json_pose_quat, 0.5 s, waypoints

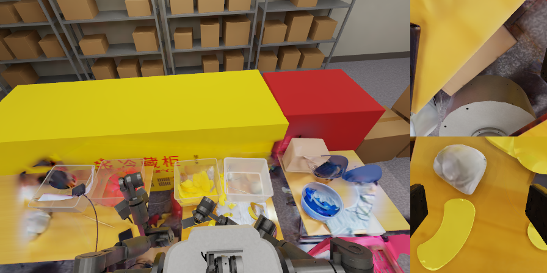R 368 99 75, 32 10 -94, 27 -96 -1, 71. L 400 425 132, -6 0 -100, 68 -74 -4, 94. Camera -106 33 1266, 70 -1 -71, -4 -100 -3
{"right": {"position": [0.368, 0.099, 0.075], "rotation": [0.026, -0.976, -0.133, -0.170], "gripper": 0.071}, "left": {"position": [0.400, 0.425, 0.132], "rotation": [0.012, -0.931, -0.363, 0.025], "gripper": 0.094}}

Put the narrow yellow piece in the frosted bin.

{"right": {"position": [0.364, 0.102, 0.070], "rotation": [0.029, -0.976, -0.137, -0.169], "gripper": 0.069}}
